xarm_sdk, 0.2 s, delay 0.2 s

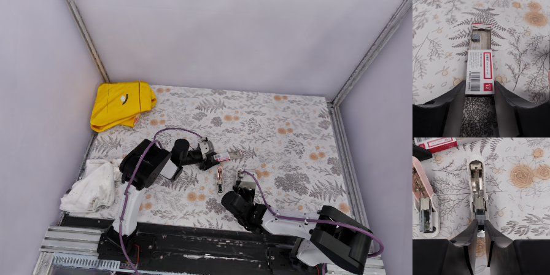R 235 -101 44, 86 1 -51, 1 -100 0, 12. L 378 3 18, 33 -92 -22, -94 -34 -1, 37. Camera -106 25 987, 52 3 -86, 8 -100 2
right.set_servo_cartesian([234.8, -100.7, 44.3, -179.9, -59.4, 0.5])
right.set_gripper_position(109)
left.set_servo_cartesian([378.3, 2.8, 17.8, -177.1, -77.4, -73.3])
left.set_gripper_position(344)

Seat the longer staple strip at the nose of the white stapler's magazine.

right.set_servo_cartesian([236.4, -98.5, 45.2, -178.8, -60.1, -0.5])
right.set_gripper_position(84)
left.set_gripper_position(322)
